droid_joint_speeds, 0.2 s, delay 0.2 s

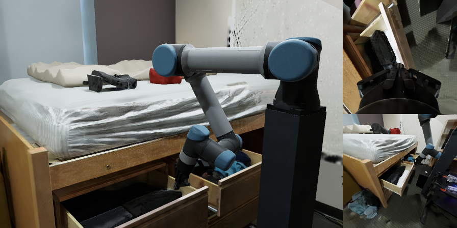R joints -151 1 119 -234 -97 125, 313 295 -358, 40 9 -91, -91 15 -39, 2. Camera -623 848 203, 85 -48 -22, -49 -87 0

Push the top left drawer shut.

[-0.06, 0.33, -0.55, 0.17, 0.04, -0.05, 0.99]
